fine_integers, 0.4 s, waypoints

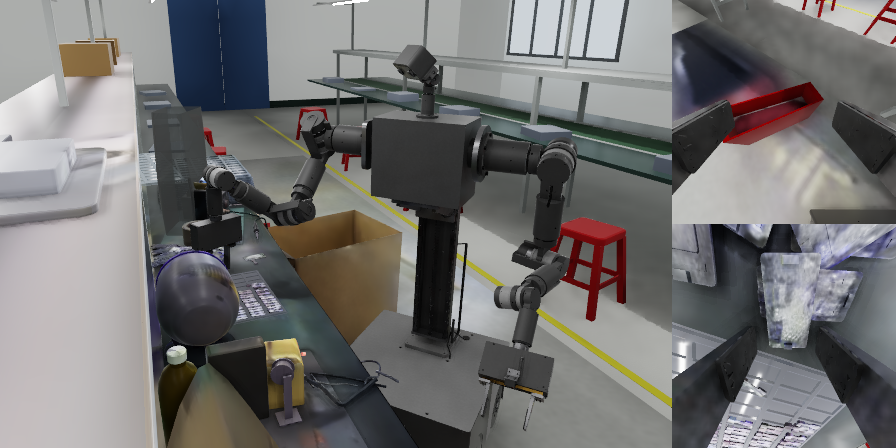R 455 -526 25, 1 0 -100, -96 28 -1, 49. L 569 400 -100, 75 1 -66, 0 -100 -1, 86. Base. Head -43 49. Camera 1618 540 730, -82 -45 -34, -48 88 0
45502,-52564,2518,-18799,25070,-137,4940,56948,40024,-10029,-28544,55,-12902,8598,0,0,0,-7481,8488

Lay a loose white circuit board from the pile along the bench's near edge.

45350,-52440,1268,-18855,25079,-73,2688,56954,40023,-10031,-28548,30,-12930,8598,-7,0,-4,-7481,8484
